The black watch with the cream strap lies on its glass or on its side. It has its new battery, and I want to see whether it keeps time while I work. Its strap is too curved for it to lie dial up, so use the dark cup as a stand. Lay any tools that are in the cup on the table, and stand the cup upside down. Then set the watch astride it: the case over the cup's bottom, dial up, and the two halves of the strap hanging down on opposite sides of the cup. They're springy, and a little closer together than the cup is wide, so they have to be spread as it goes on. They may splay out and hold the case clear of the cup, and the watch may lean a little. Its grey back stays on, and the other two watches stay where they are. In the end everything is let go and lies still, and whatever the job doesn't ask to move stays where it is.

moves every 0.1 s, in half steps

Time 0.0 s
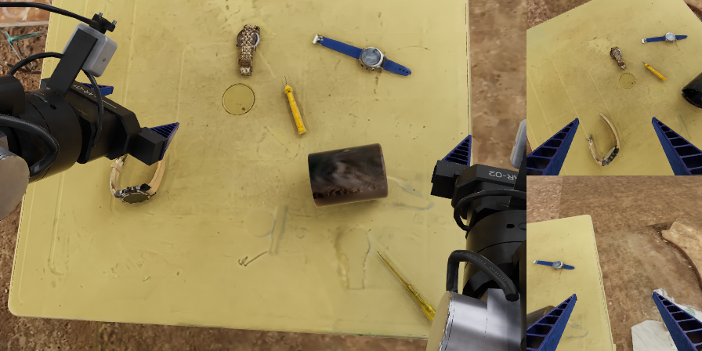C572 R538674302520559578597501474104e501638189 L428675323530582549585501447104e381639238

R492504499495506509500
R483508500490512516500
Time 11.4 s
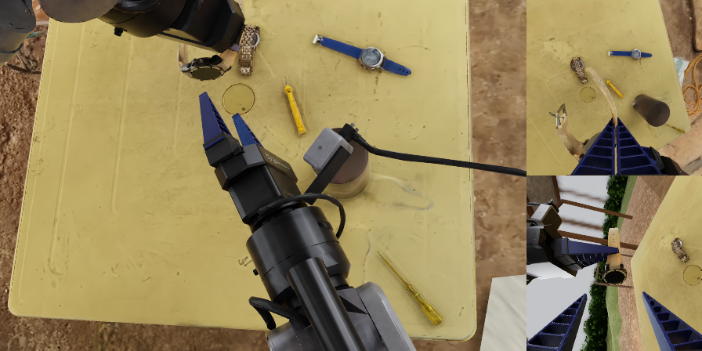C572 R456664318462510592525597500076e513637196 L461665336530594514588478458004e389616295

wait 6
R496500511
R492502523
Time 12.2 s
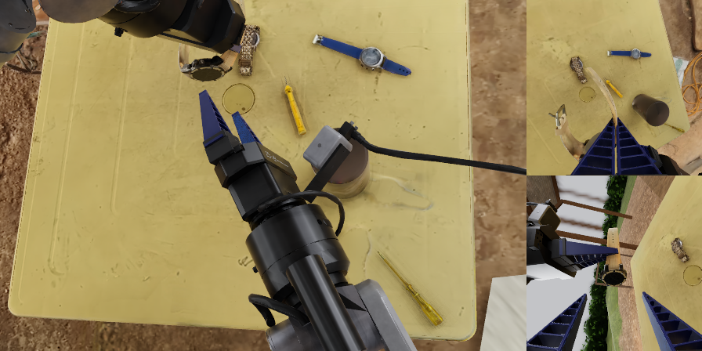C572 R455664319462510592524597500076e512637197 L461665336530594514588478458004e389616295

R483502541502498501500
R479504552
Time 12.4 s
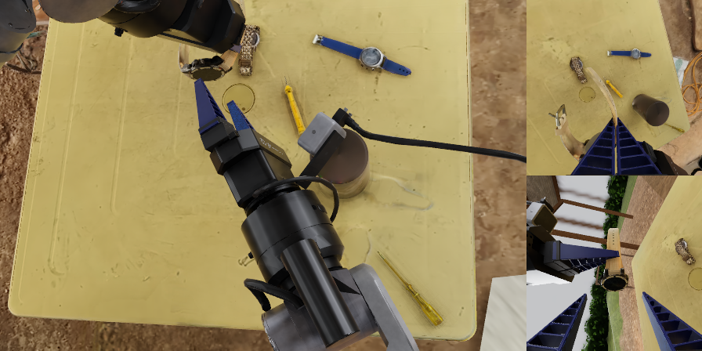C572 R453664324462509592524597501076e511637202 L461665336530594514588478458004e389616295

R480502548
R485504537
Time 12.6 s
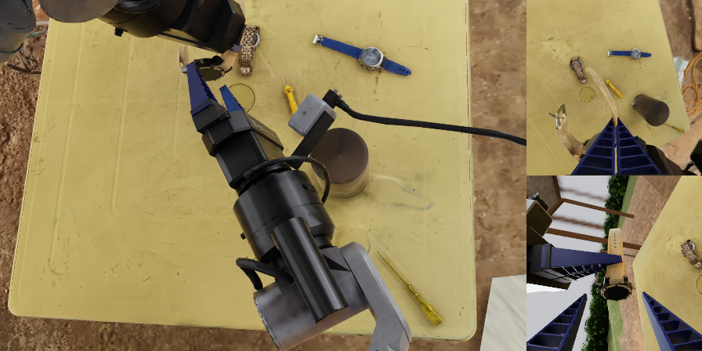C572 R451665328461509592524597501076e509637207 L461665336530594514588478458004e389616295

R491504524
R494502517
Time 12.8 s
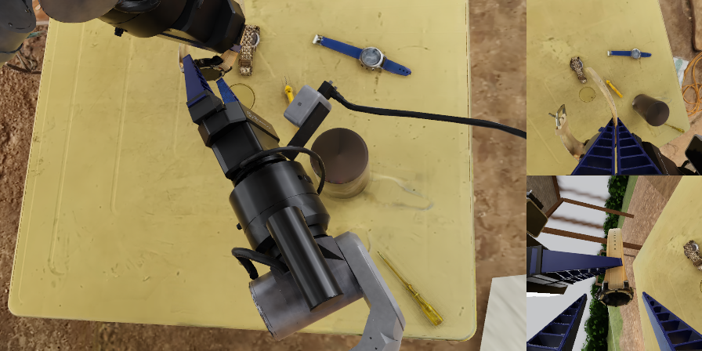C572 R450665331461509592524597501076e508637209 L461665336530594514588478458004e389616295

R498500510500498500460
R501500504500498500460
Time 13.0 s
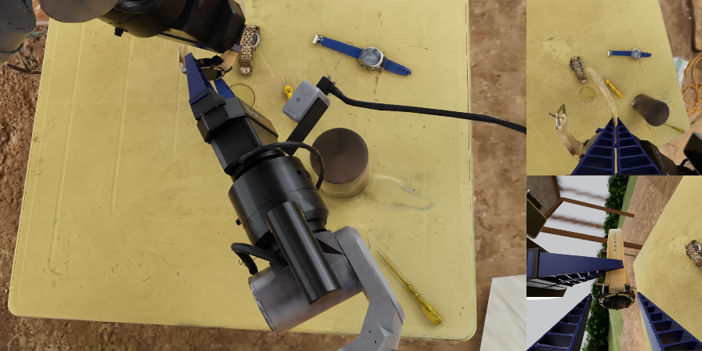C572 R450665332461509592524597501056e508637210 L461665336530594514588478458004e389616295

R502502501501500498471
R498500499501500498484
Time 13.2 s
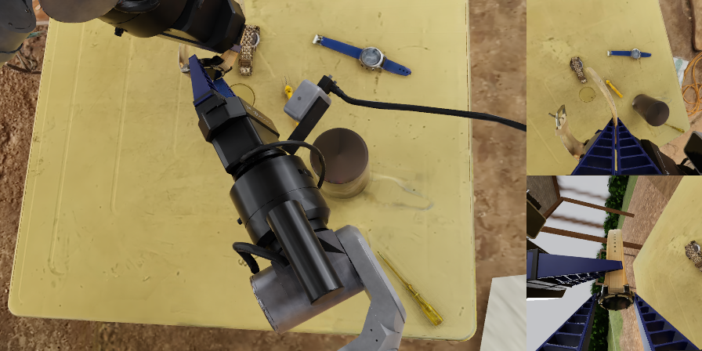C572 R450665332461509592524597501049e509637211 L461665336530594514588478458004e389616295

R500500500500500500484
R500500500500500500484
hold
L500500500500500500529
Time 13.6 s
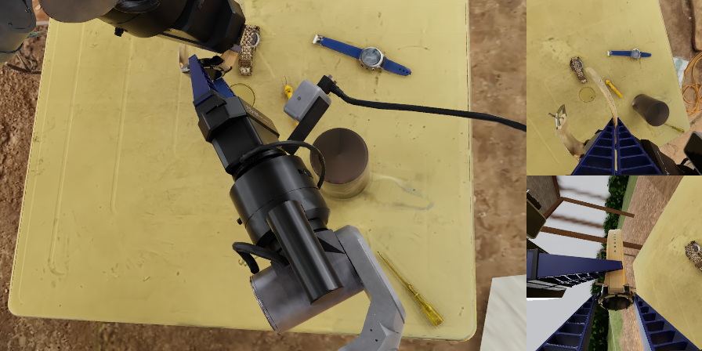C572 R450665332461509592524597501049e509637211 L461665336530594514588478458008e389616295

L500500500500500500529
L500500500500500500520
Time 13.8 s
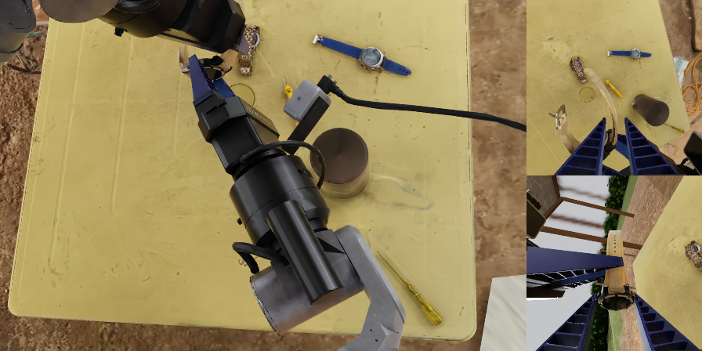C572 R450665332461509592524597501049e509637211 L461665336530594514588478458030e389616296

Le489484513
L492476497e481472519
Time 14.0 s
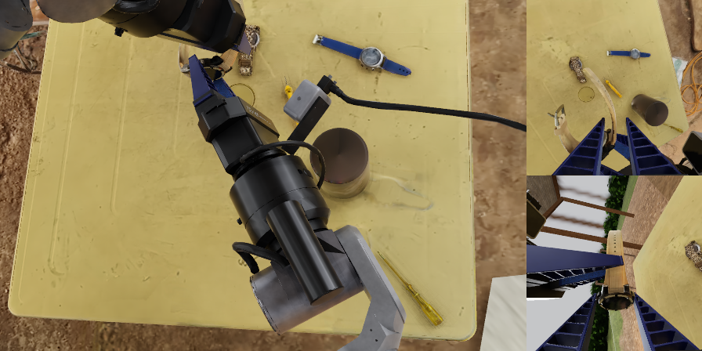C572 R450665332461509592524597501049e509637211 L461664336530594514588478458031e387614297

L482454496
L477416487
